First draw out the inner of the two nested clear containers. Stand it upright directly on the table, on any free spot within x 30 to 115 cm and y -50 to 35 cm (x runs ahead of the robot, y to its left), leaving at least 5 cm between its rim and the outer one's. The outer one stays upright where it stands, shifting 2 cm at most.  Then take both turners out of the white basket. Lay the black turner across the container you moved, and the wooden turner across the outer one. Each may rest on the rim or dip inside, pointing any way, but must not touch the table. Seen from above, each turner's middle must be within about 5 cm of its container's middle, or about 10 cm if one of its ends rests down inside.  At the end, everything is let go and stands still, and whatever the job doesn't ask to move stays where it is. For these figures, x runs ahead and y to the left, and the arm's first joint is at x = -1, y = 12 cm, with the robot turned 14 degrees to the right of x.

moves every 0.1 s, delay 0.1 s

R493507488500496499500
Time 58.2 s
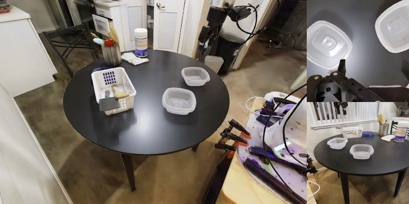C543 R562571418493600503431497428087e647473332

R486513477500492499500
R480519467500488498500
R477522462500485499500
R477523462500485499500
R478522463500485499500
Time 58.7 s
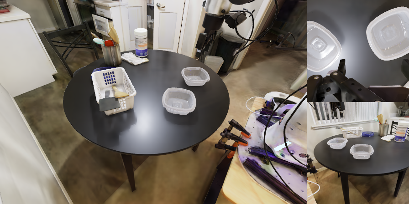C543 R555577406496600502442499419087e646473332

R478522464500485499500
R477522464500484499500
R476523464500484500500
R476524464499483500500
R477526464499482499500
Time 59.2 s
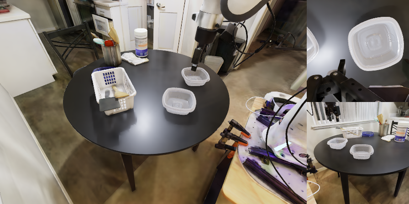C543 R548585393498600501457500410087e643473333

R479525467499483499500
R479527469499486500479
R479530470499489500479
R481531472499492500481
R485524479499494501491
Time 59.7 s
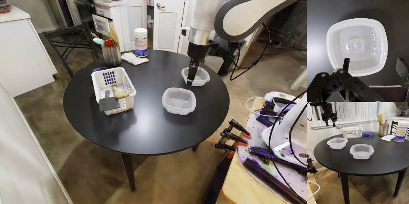C543 R540596380500600501474501404066e637474335

R488522484499495501473
R490520488499496501474
R491518489499497501476
R492517490499497501486
R493514491499497501495
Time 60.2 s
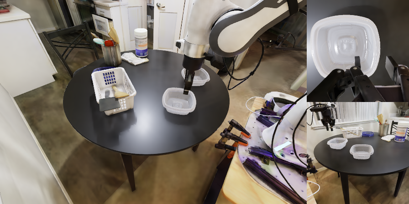C543 R538603375501600501478501402040e631474337

R494512492499497501500
R495510493
R495509494
R495509494500497501500
R495509494
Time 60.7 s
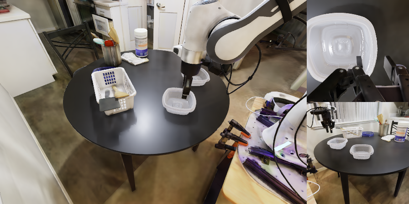C543 R536607373501600500480500402039e628475338

R496506496
R497504498
R498501499
hold
hold
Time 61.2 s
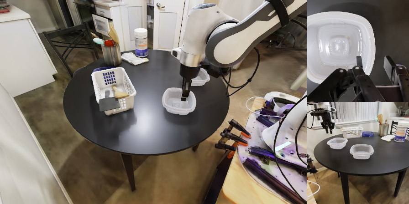C543 R536608373501600500481500402039e627475338

hold
hold
hold
hold
hold
hold
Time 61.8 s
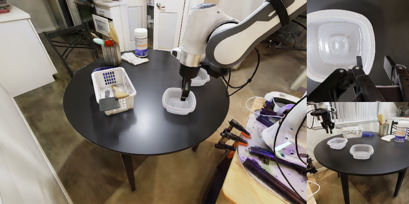C543 R535608372500600500482500402039e626475339

R497514498
R493526496
R491534495
R492531496
R493529497
R493524499
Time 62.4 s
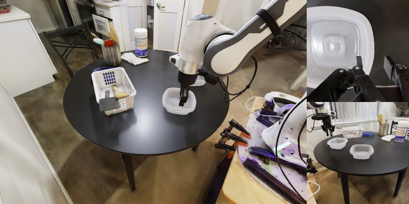C543 R534618370500600500484499401039e621477341

R493520500
R494517501
R494514501
R495513501
R495512501
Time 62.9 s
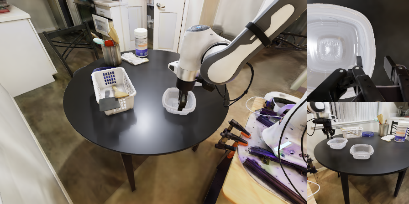C543 R534623370500600499484499401039e616479343

R495511502
R495511502
R495509502
R495507502
R495504502
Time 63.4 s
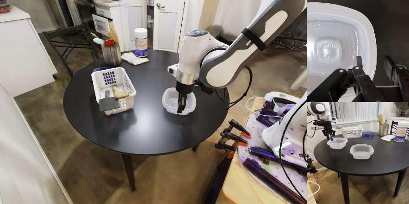C543 R533626370500600499484499401039e614479344

R495502502
R495501502
R495501502
R495501502
R496502502
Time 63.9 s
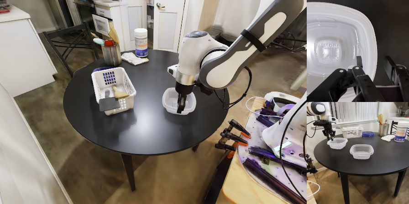C543 R533626370500600500482500402039e613480345

R498502501
hold
hold
R502499501
R502498501
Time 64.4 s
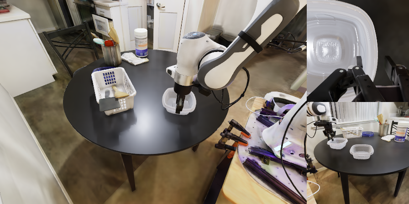C543 R532627371500600500481500402039e612480345

R502498500
R502498500
R502498500
R502498500
R502498500
R502498500500499500460
R501498500500499500460
R501498500500499500463
R501498500500499500472
R501498500500499500482
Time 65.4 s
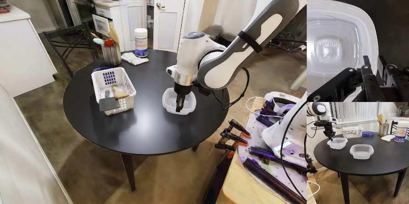C543 R532627371500600500482500402014e612480345

R501498500500499500485
R501499500500499500485
R501500500500499500485
hold
hold
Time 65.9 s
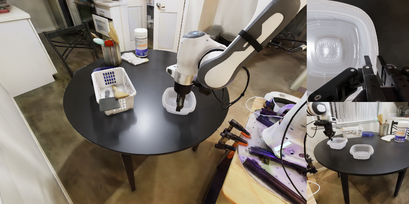C543 R532626371500600500482500402014e612480345

hold
hold
R501489500
R501477500
R500453500
R499433500
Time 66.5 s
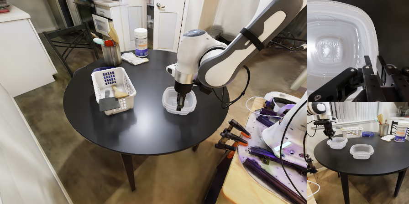C543 R533621371502600501483501401014e617479343

R488432514499504501490
R477439527499507502490
R471463537498509502490
R467486542498510501490
R466503543497510500490
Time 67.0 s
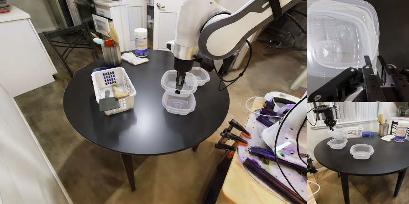C543 R528601380499600503477502403014e623476341

R470511532497508499490
R467514532497508499490
R465513534497509499490
R462511538498510500490
R467510533498509500490
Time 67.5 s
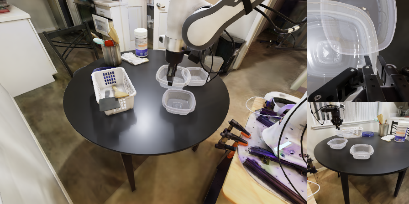C543 R520602392500600502470501404014e615479347

R466510534498510500490
R465511535498511499490
R462510539498512499490
R466511532498510500490
R465512534498510500490
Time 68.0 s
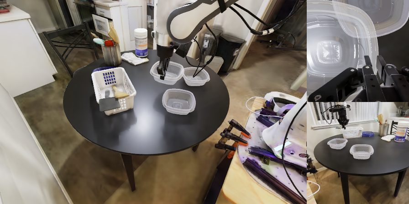C543 R511601405500600502463502407014e607484353

R464513536498510500490
R462512540498511500490
R466512533498510500490
R465513534498511500490
R464514535498511500490
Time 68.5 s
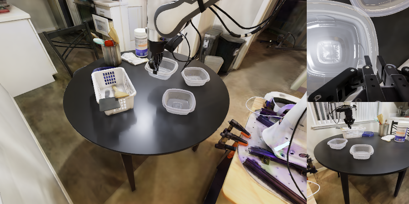C543 R503602417501600502456502410014e599491359

R461514539498512501490
R466514533497510501490
R465520534497511501490
R464525535497511501490
R462529538498512501490
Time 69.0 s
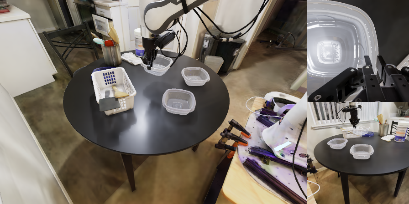C543 R494603429501600502448502415014e591501365

R467528530498510501490
R473539522497508501490
R479546513497506501490
R484549508497505501490
R486546506498505502490
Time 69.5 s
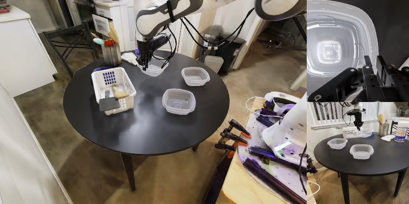C543 R489613436503600501444502417014e584512371

R486538506498505502490
R486532506499505503490
R487528505499505504490
R488526505499504504490
R488525504499504504490
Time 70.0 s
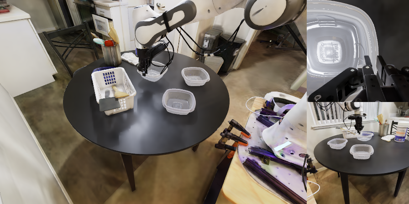C543 R488620436503600501444502417014e582517372

R489525504499504504490
R489525504499504504490
R489525503499504504490
R489524503499504503490
R490521503499504503490
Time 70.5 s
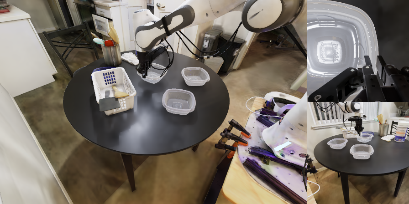C543 R488624436503600501444502417014e581519373

R489518503499504504490
R489516503499504504490
R489514503499504504490
R490514503499504504490
R490514503499504504490
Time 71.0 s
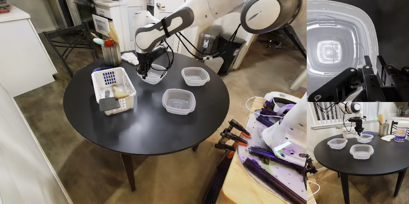C543 R487625437502600501443502418014e581520373

R492514502499504503490
R494510502499503502490
R495505501
R497500500
R499499499
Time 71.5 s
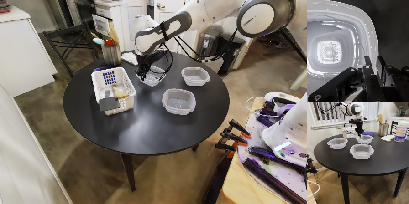C543 R485628438500600500441500420014e580522374

R501500498
R501500498
R501500498
R501500498
R501500498
R502500498
R502500498
R502500499
R502500499
R502500499500500499528
R502500499500500499528
R502500499500500499528
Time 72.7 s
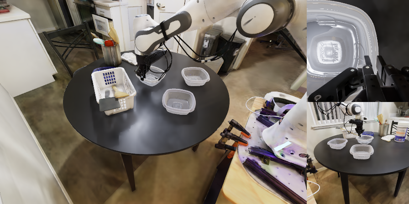C543 R485628437499600500441499420022e580523375

R502500500500500499519
R502499500500500499510
R502499500
R502499501
R501498501
